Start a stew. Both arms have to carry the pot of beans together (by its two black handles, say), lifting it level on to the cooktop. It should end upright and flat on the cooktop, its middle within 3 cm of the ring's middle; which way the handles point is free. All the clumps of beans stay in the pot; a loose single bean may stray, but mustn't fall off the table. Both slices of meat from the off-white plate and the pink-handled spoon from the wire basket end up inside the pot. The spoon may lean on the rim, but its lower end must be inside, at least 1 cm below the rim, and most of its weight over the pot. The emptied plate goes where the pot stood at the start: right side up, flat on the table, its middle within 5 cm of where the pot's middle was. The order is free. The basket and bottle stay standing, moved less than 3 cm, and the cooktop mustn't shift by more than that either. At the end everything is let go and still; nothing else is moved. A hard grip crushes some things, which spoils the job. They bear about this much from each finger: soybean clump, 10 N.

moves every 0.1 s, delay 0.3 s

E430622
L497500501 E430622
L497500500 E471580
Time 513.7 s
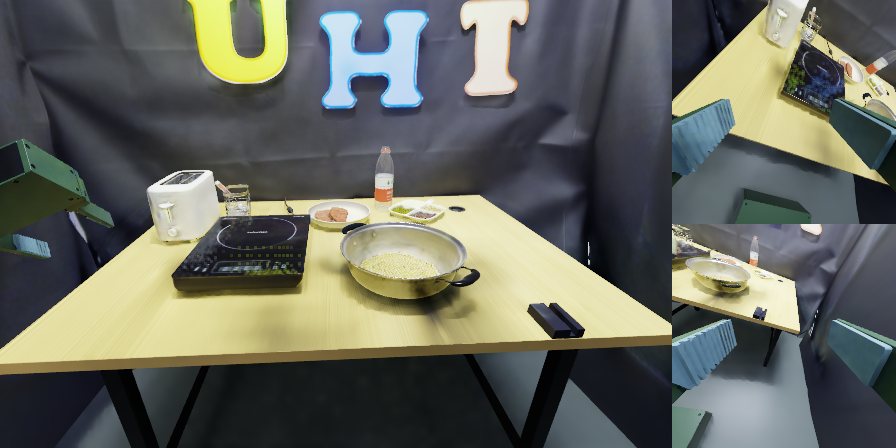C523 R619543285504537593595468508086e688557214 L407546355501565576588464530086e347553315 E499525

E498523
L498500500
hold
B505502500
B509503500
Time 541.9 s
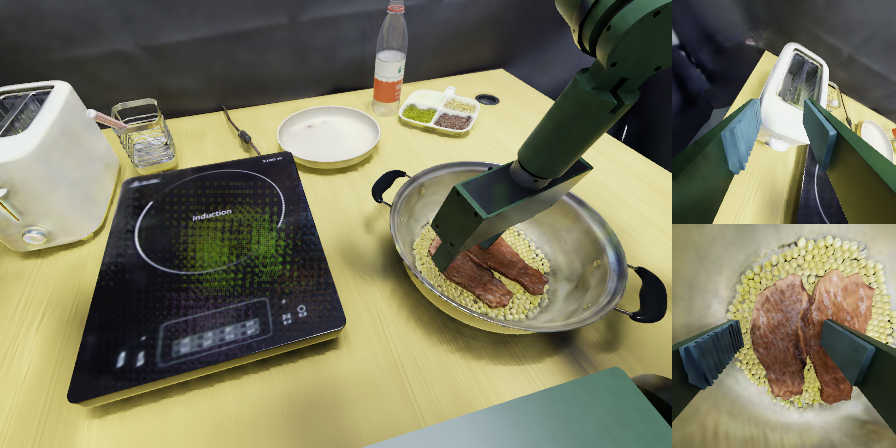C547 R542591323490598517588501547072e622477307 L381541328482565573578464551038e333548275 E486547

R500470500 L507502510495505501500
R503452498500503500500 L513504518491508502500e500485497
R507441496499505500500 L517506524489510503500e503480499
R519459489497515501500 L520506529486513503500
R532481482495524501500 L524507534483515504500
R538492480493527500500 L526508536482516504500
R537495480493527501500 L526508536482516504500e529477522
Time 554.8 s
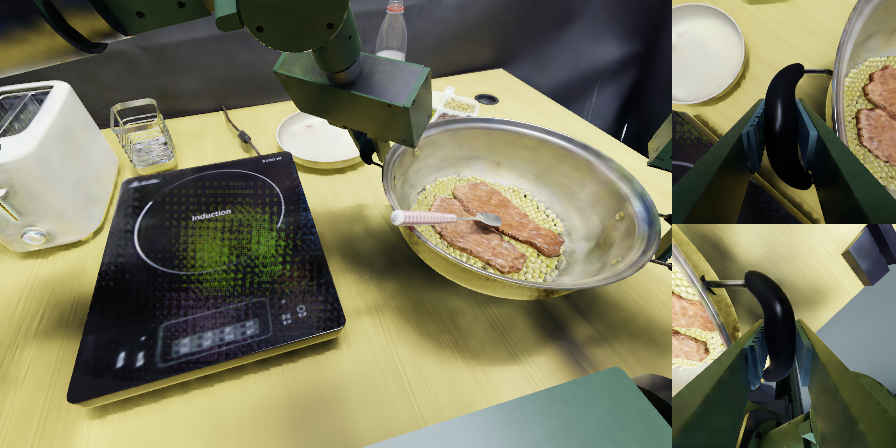C547 R581565302496600495585500447022e660490275 L510566348528586542584499446023e411523306 E486547

R465501529499484499490 L445499485501484500490
R464501529499484499490 L446499484501484501490
R462501530500484500490 L448499483500484501490
R461501531500484500490 L449499483500484500490e471499491
R459501531500483500490 L451499483500484500490e473500491
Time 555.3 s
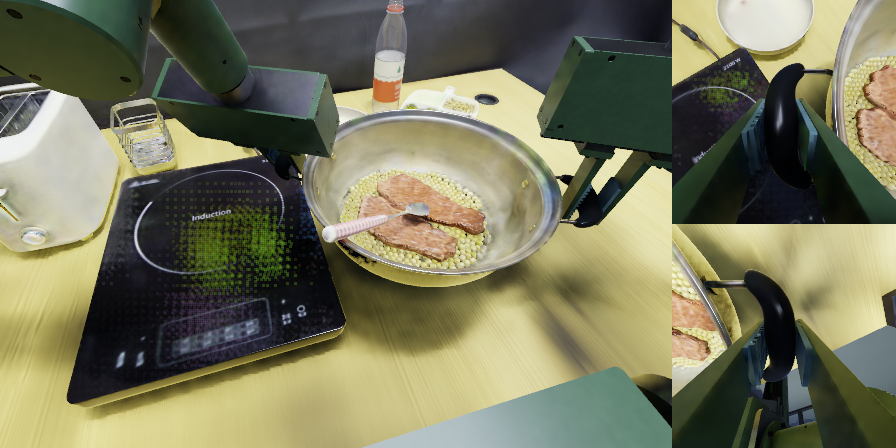C547 R563564317497600494597501474022e642482295 L482565340514586548596499474023e390518302 E486547

R458502531500483499490 L452499482500484501490
R456502532500483499490 L454500481500483501490
R455502532499483499490 L455500481501483501490
R453502531499483500490 L458499482501484501490
R451502530500484500490 L459499482500484500490
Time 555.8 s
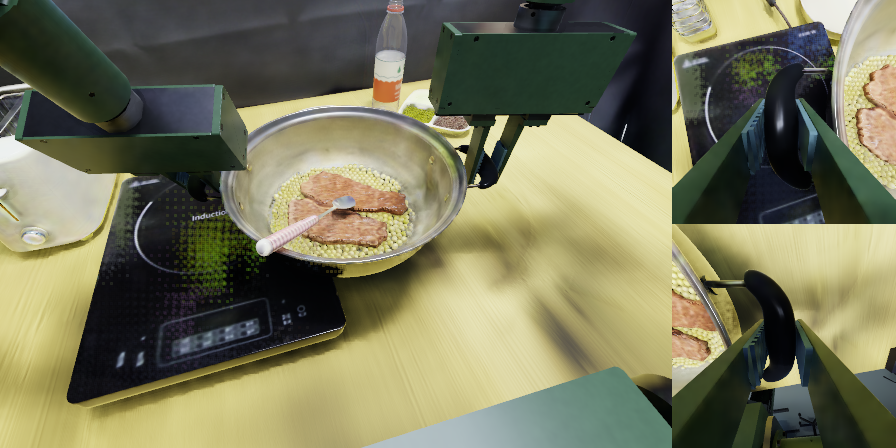C547 R541564333499600493600501505022e620480314 L456565330498587550600499504023e376516297 E486547

R450502529500484499490 L460499483500484500490
R449502529500483499490 L462499483500484500490e483499490
R447502528500484500490 L463500483500484501490e484500490
R446502527500484500490 L464500484500484501490
R450503524500486499490 L469500487500486500490
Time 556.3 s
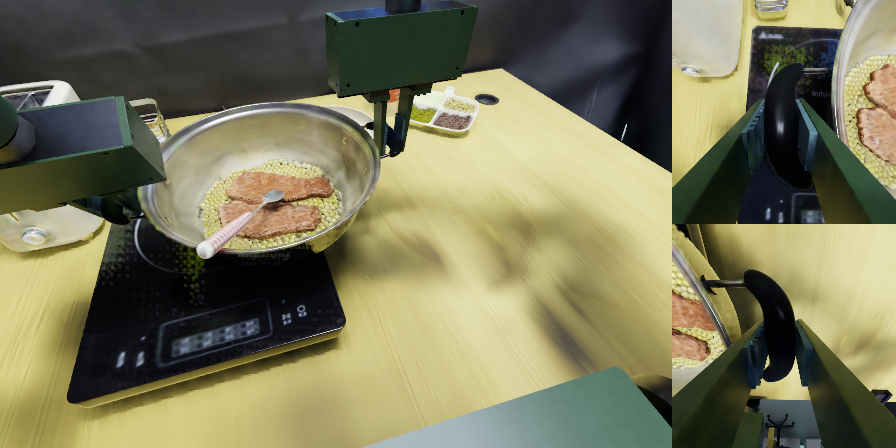C547 R514564349501600493594501535022e592486328 L435565320483586547594500534023e366513290 E486547

R453504521500487499490 L472501489500487500490
R470512513500491499490 L482510493500492500490
R484520506500496500490 L491518496500496500490
R494517503 L496516498e497503499
R499513501 L498512500e499500499
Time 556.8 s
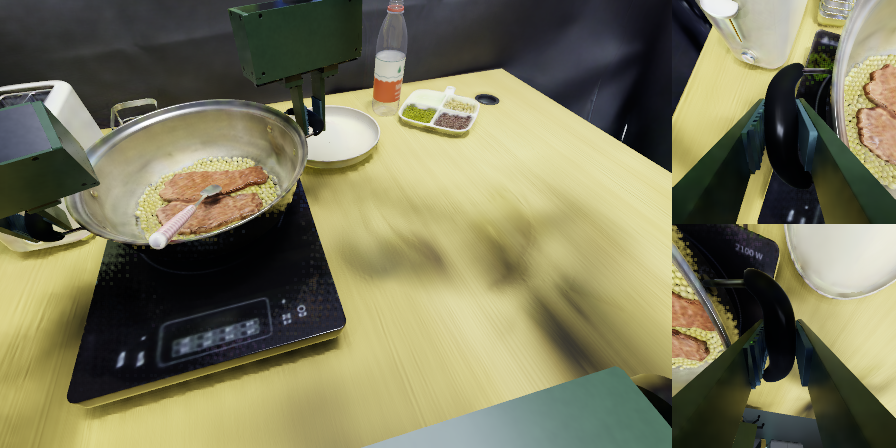C548 R489566361503600494581501558022e563496333 L419566313471586541582500557023e359512285 E486547

R501506501 L499506500
R501502501
hold
hold
R501500501500500499514 L500500500500500500514
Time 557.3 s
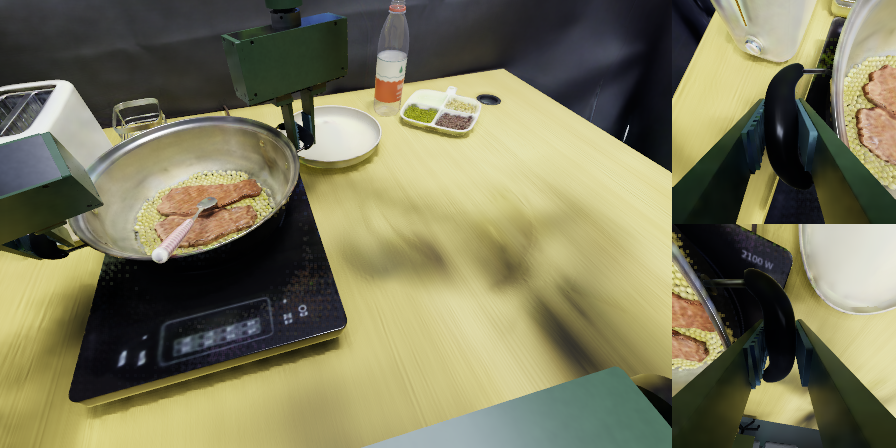C548 R486572362503600494580501560022e560500335 L417571313470586541581500559023e357514285 E486547

R501500501500500499513 L500500500500500500513
R501500501500499500508 L500500500500500500508
R499500499
hold
hold
R499485501 L503492496
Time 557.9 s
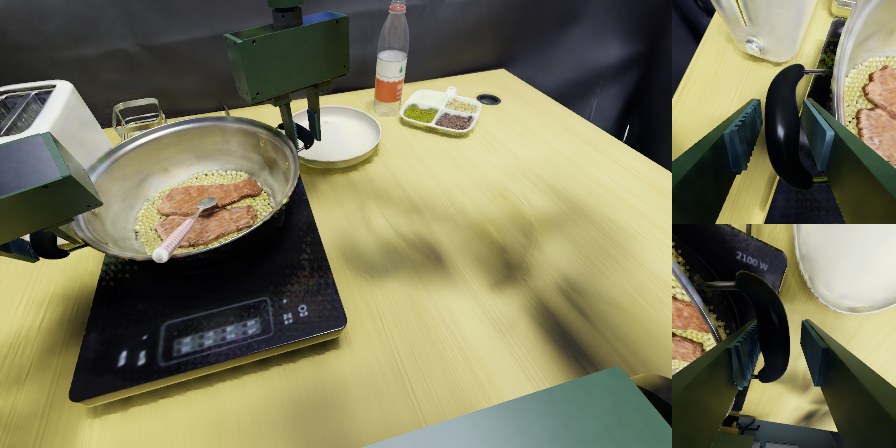C548 R487571363504600495580500559034e560500335 L417571313470586541581500559036e357513284 E486547

R499471502 L506484492
R501464504500504502500 L508476489
R503463505500508503500 L509471486
R511479509501516507500 L500467488496500498500
R517496511501522510500 L490466491493500495500
R522501514500525512500 L483471495492499493500e476496477
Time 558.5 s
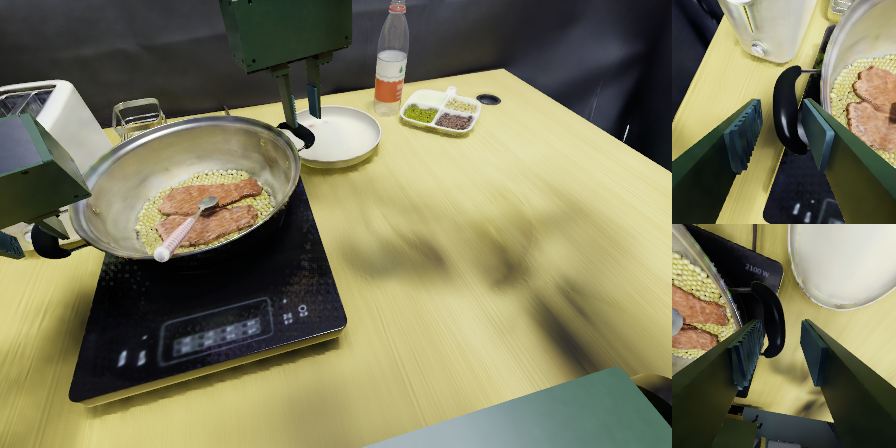C548 R487561364502600494582502557034e561497333 L419564309470586541581500559036e358509282 E486547

R521501514500526512500 L480476497491500493500e476499477
R522501515501526512500 L484482499493500494500
R521501514501526512500 L488488499495499496500
R521501514500525512500 L494494499497500498500
R521501513500525512500 L499498500e497492490
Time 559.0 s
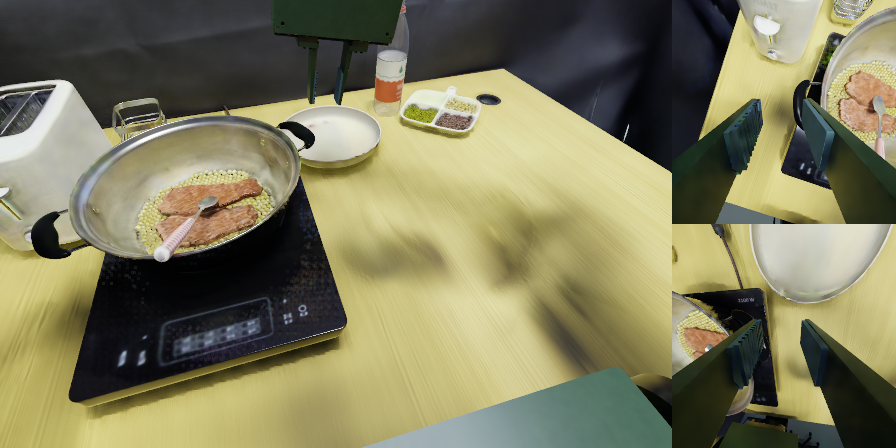C548 R496558371482598499597518517034e582492334 L413549306478593529581500559036e352505273 E486547

R528508517501523510500 Le499490489
R534514521501520509500
R540526525500511505500
R544535527500503502500
R537532522
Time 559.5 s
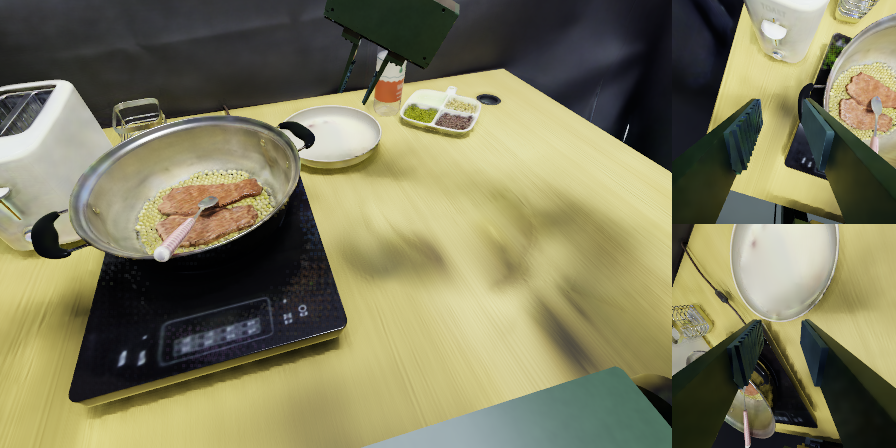C548 R508560379464592512589538474034e606490331 L411547306481595526581500559036e349503269 E486547

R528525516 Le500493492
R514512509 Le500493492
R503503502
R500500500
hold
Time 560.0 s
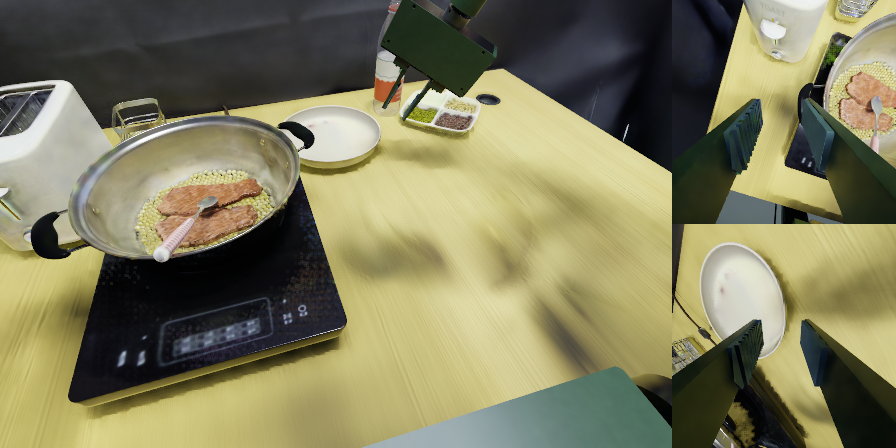C548 R526574390462591515585541467034e621498333 L411547306481595526581500559036e349502268 E486547

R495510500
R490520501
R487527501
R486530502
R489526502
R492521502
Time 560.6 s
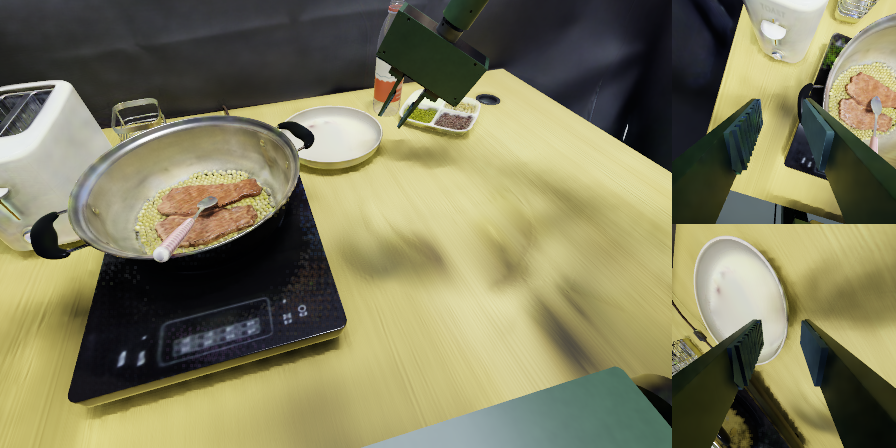C548 R524579391461591515585542468034e620500335 L411547306481595526581500559036e349502267 E486547

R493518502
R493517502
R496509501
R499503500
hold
